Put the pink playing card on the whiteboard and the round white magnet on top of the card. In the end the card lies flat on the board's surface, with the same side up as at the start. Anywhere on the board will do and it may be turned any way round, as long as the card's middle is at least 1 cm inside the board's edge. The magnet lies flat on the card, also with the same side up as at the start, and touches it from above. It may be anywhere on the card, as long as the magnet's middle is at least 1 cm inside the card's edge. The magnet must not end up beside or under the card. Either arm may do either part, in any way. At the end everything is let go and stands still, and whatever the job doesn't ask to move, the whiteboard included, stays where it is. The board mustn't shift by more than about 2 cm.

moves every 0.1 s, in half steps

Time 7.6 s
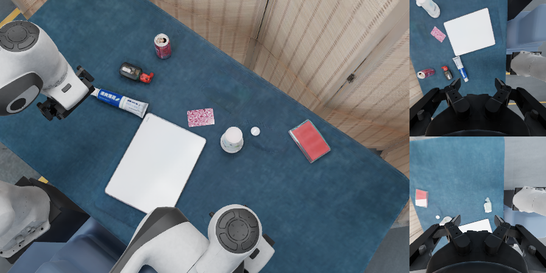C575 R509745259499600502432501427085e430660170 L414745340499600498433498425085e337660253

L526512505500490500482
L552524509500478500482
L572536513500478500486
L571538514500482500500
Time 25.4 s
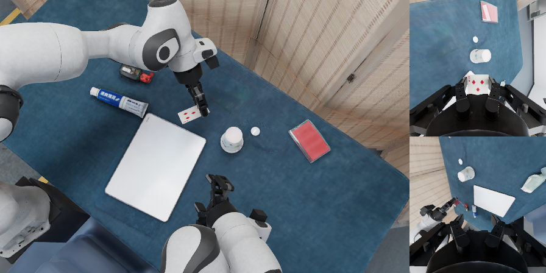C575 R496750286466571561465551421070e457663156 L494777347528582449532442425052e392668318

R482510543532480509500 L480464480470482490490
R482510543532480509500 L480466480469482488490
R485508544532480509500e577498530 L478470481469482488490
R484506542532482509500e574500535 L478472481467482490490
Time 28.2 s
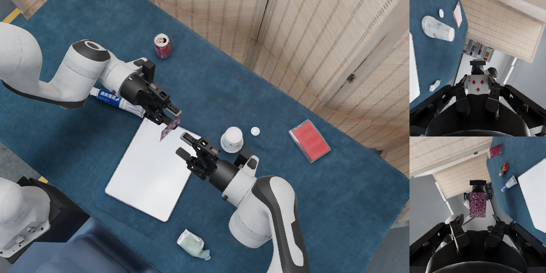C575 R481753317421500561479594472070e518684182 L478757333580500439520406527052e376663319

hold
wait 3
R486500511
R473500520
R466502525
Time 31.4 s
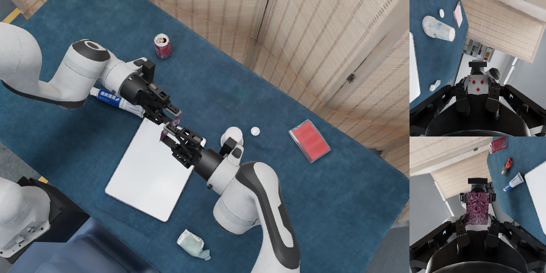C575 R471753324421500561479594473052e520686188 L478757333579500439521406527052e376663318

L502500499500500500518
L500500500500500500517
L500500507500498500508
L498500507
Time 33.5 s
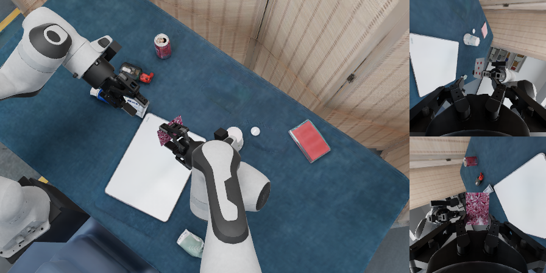C575 R470764324431549553516582445052e497664198 L454753339570549447557418499070e368652284

R498522494474500469490 L448488497521500532500
R499522496474500469490 L449490498521500532500
R498522497476500468490 L447488500524500532500
R498524497476500468490 L447488500525500534500
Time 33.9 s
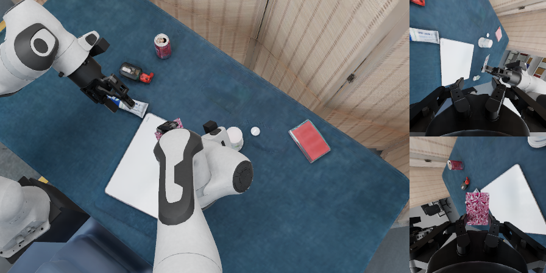C575 R469769324445572542533565432052e480656205 L443750339557571458573433486070e366653266

R502524496474500469490 L447490500524500532500
R502524496474500469490 L447492500522500533500
R500528497476500468490 L446492501522500533500
R500532497476500468490 L446490501524500532500
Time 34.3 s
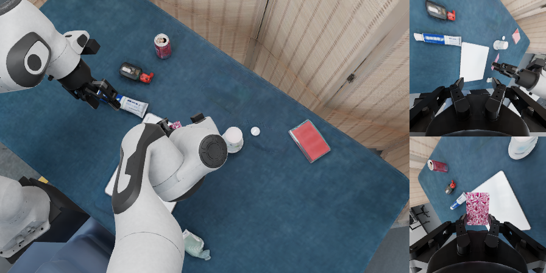C575 R468774323464589528546543422052e465654213 L433747339538588471586455476070e366657251

R503536498476500468490 L447492502524500532500
R503538498474500469490 L444494502522498533500
R502544499474502469490 L445494504524498535500
R503548498475502466490 L446494501524500532500
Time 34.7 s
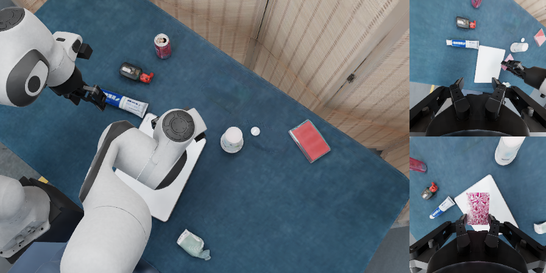C575 R469783323486598511552517417052e452655222 L422746339517598488594480471070e366663238

R502552499478500471490 L447496500523500530500
R502548499483500478490 L453498500520498527500
R506536501488500487490 L464500502514498522500
R504528502494500495490 L484500502506500511500
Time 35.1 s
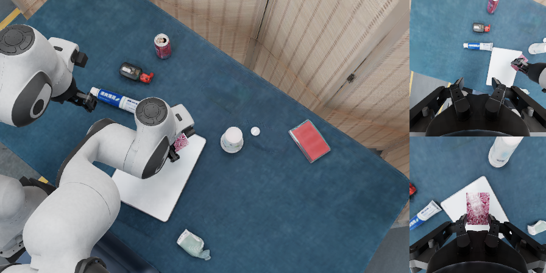C575 R469792322500600501554500416052e438660232 L415745339502600500595499470070e367669229

R500524500 L494502502
R504524499 L497500502
R503520500
R500516500
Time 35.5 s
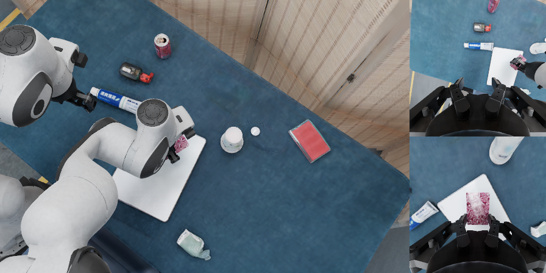C575 R468797322500600499554499416052e436663235 L415745339501600500595499470070e368669229

R501514502
R503516500
R503516500
R503512500
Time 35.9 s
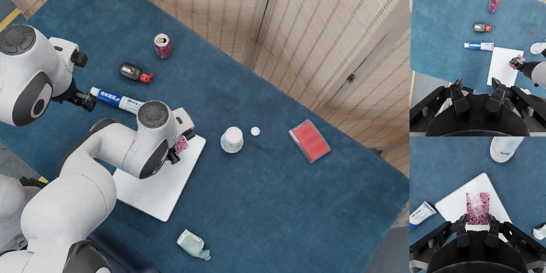C575 R468800322500600499554499416052e435664237 L414745339500600500595500470070e368669229

R501504502
hold
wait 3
R502516499
R502530499
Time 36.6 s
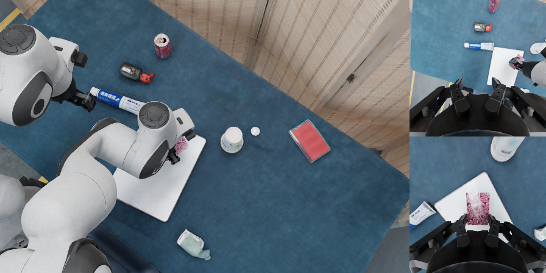C575 R468801322499600499554500416052e435665238 L414745339500600500595500470070e368669229

R503544500
R501540504
R499532506
R501520504
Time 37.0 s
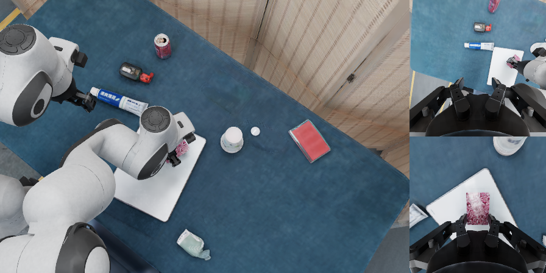C575 R468809322500600499554499416052e433669243 L414745339500600500595500470070e368669229

R501518502
R501516502
R501516502
R501514502
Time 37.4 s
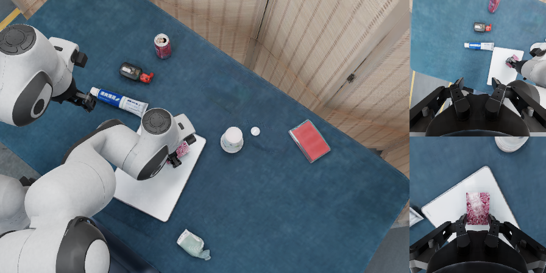C575 R469812322500600499554500416052e432671246 L414745339500600500595500470070e368669229

R500512503
R501512502
R501510502
R501506502
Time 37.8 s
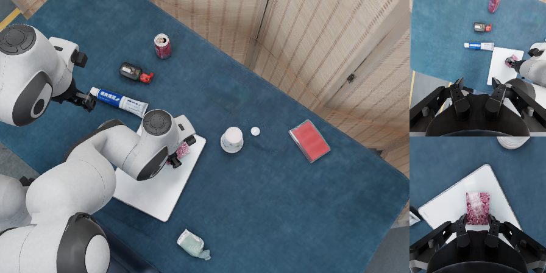C575 R469814322500600499554500416052e432672247 L414745339500600500595500470070e368669229

hold
hold
hold
R501498502502500499515
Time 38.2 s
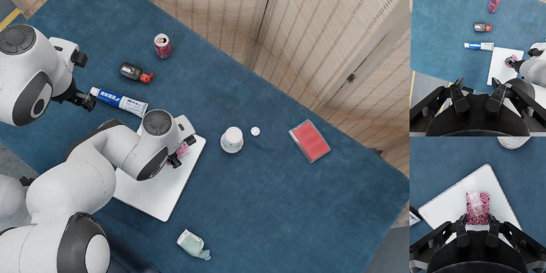C575 R469815322500600500554500416052e432672247 L414745339500600500595500470070e368669229

R501498502502500499515
R500498500500500500515
R499498498500500500507
hold
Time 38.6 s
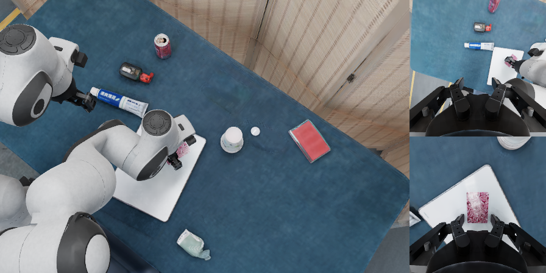C575 R469814322500600500554500416067e432671246 L414745339500600500595500470070e368669229

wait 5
R503474500
R506446501
R515412504498502501483
R528402504498502501483
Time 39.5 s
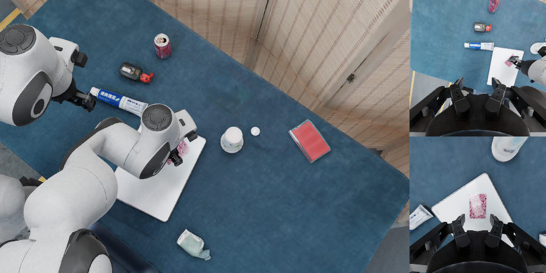C575 R471802323500600501553501415059e435666240 L414745339500600500595500470070e368669229

R551406512497502500486
R561414514499500498495
R576430521e539486488
R582440523e536494501
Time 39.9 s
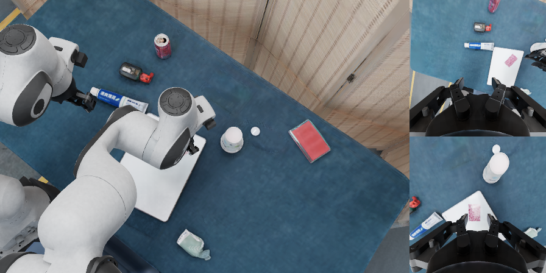C575 R484785327501600501553500415050e442661235 L414745339500600500595500470070e368669229

R580462523498502501500
R570474523
R560486523
R562492523
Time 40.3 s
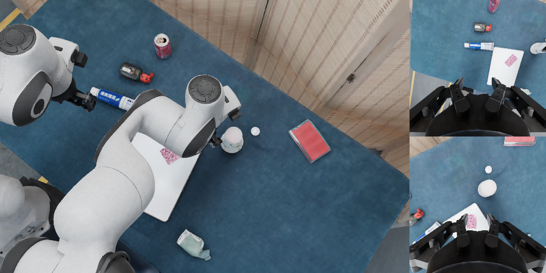C575 R499780331500600500552500415050e446663239 L414745339500600500595500470070e368669229

R570494523
R568498521
R565506524
R564512525
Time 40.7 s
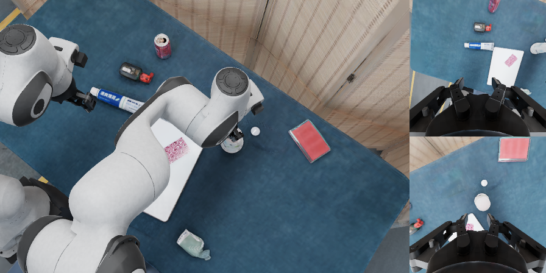C575 R513780335500600500552500415050e449668246 L414745339500600500595500470070e368669229

R566516525
R565522524498502501500e535534544
R560528523e537536540
R558534521
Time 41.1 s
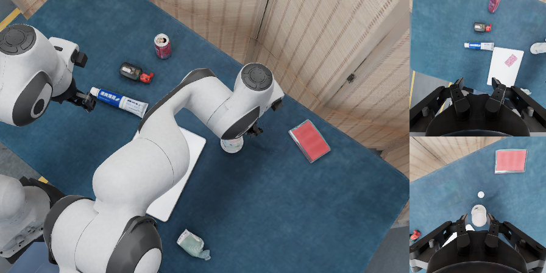C575 R526784339500600500551500414050e455675255 L414745339500600500595500470070e368669229

R554546519
R546552521
R539552516
R527532512
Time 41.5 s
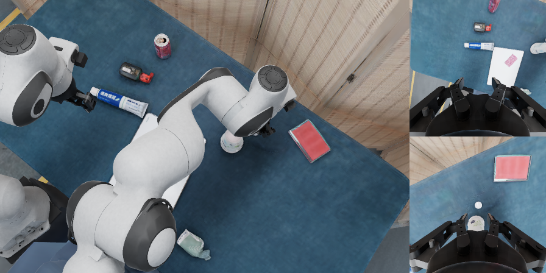C575 R535793341500600499551499414050e459683262 L414745339500600500595500470070e368669229

R513528508
R505530506
R506538505
R509532506
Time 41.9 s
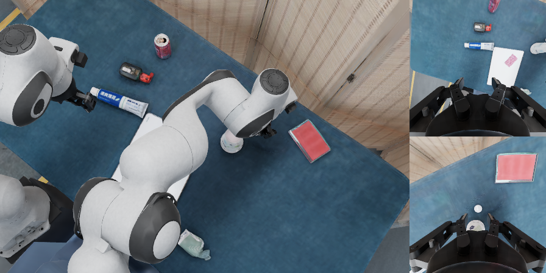C575 R537800342500600499551499414050e461687265 L414745339500600500595500470070e368669229

R506520505
R505516504
R505518504
R504520505
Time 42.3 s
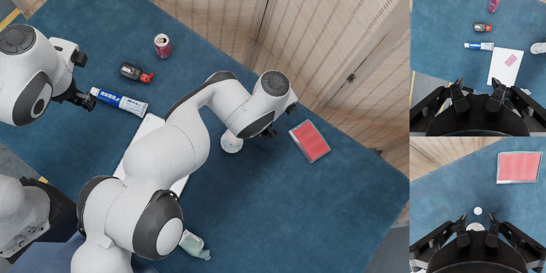C575 R538803342500600499551499414050e462689266 L414745339500600500595500470070e368669229

R504518505
R504516502e514504502
R504510502e512502499
R504504502
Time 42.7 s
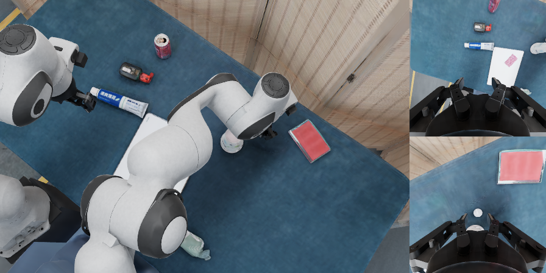C575 R538805342500600500551500414050e464690266 L414745339500600500595500470070e368669229

hold
hold
hold
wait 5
R498526497
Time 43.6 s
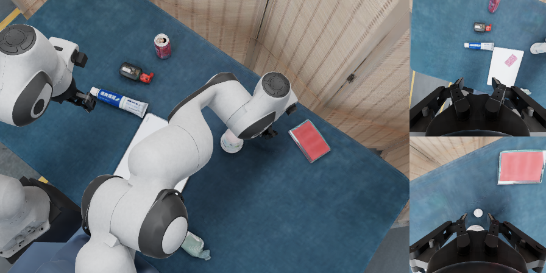C575 R538805343500600500551500414050e464690266 L414745339500600500595500470070e368669229

R497552492
R501554494
R502534499
R501508504
